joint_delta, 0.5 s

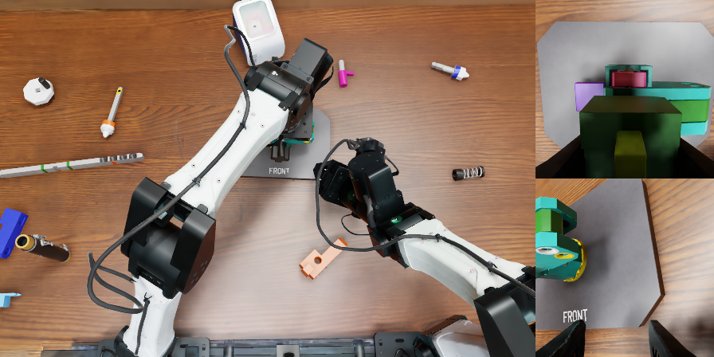R joints 25 87 32 10 -3 48, 332 -80 59, 62 36 -70, -15 -82 -56, 40. L joints -33 123 109 -64 -8 -30, 406 9 119, 26 -1 -97, -6 -100 -1, 46. Camera 49 44 896, 31 -1 -95, -2 -100 0

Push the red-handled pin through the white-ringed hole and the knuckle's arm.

R416457605217513266501 L500500500500500500454
